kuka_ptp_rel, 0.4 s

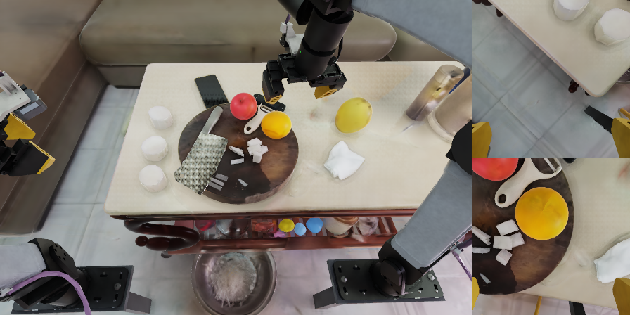R joints 28 102 102 -79 3 18, 327 -144 203, 20 6 -98, 18 -98 -2, 92. L joints 34 74 65 -75 28 78, 225 371 173, 34 -34 -88, -71 -70 0, 85. Camera -77 -4 549, 58 -2 -82, -3 -100 1

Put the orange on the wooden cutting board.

R: PTP_REL {A1 -0.15, A2 -0.09, A3 0.02, A4 -0.07, A5 -0.36, A6 -0.08}
R: GRIP(93.0)
L: GRIP(85.5)
